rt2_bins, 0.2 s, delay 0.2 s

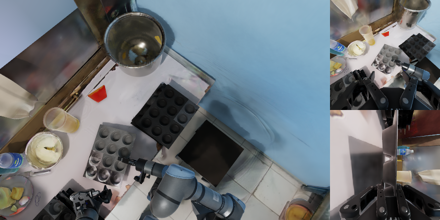R 497 224 64, 46 85 -26, 12 23 97, 29. L 374 291 421, 47 1 -88, 2 -100 0, 88. Camera 419 -29 1478, 22 -5 -98, -22 -97 0

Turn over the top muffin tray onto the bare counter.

0 128 127 128 102 142 127 98 128 128 128 128 128 128 0
